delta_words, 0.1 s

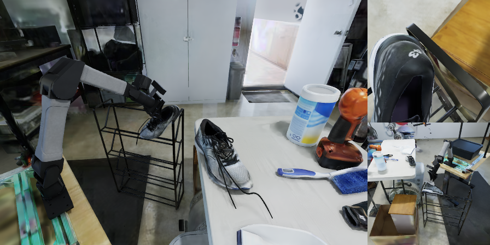R -151 472 822, 53 67 52, 55 20 -81, 34. Camera 448, -1 53 85, 100 2 0

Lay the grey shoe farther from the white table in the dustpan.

R right 3 down 1 away 7 cw 1 open 1
